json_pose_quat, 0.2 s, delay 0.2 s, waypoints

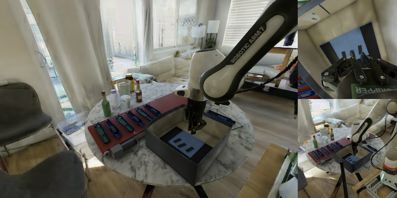R 387 74 95, 0 1 -100, -93 37 1, 23. Camera 118 510 510, 71 -53 -46, -60 -80 -3
{"arm": {"position": [0.387, 0.074, 0.095], "rotation": [0.004, -0.560, 0.828, 0.007], "gripper": 0.023}}

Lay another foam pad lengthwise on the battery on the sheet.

{"arm": {"position": [0.405, 0.109, 0.033], "rotation": [0.002, -0.616, 0.788, -0.002], "gripper": 0.024}}
